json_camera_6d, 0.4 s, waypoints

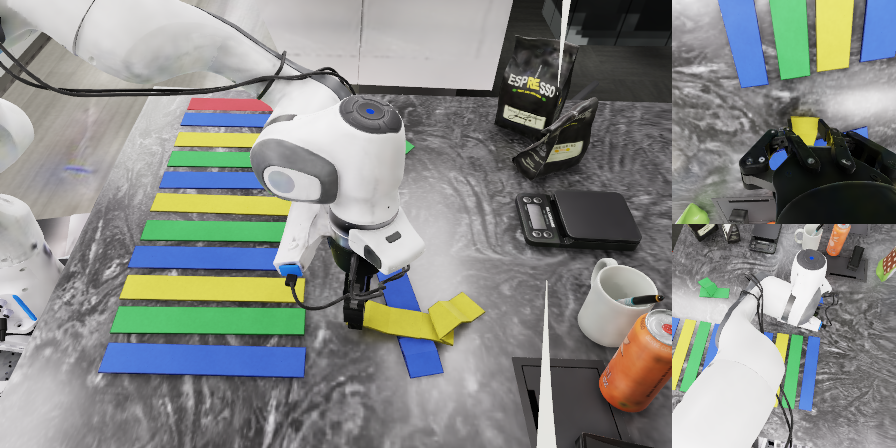R 32 128 849, -1 72 70, 16 -69 71, 49. Camera 711, 1 -72 -70
{"arm": {"position": [0.032, 0.128, 0.849], "rotation": [-0.987, -0.119, 0.108, 0.160, -0.687, 0.709], "gripper": 0.049}}

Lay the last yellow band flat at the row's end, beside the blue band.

{"arm": {"position": [0.074, 0.009, 0.735], "rotation": [-0.994, -0.067, 0.092, 0.113, -0.694, 0.712], "gripper": 0.010}}
